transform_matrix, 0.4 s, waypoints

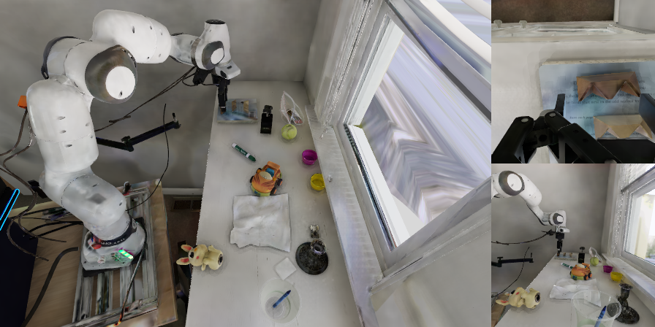R 493 405 47, 2 -4 -100, 33 94 -3, 75. Camera 311 -471 720, 19 60 -77, 95 -31 0
matrix: -0.945 0.326 0.017 0.493 0.325 0.945 -0.037 0.405 -0.028 -0.029 -0.999 0.047; gripper: 0.075

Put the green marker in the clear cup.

matrix: -0.687 0.707 0.166 0.472 0.639 0.697 -0.325 0.291 -0.346 -0.117 -0.931 0.073; gripper: 0.035
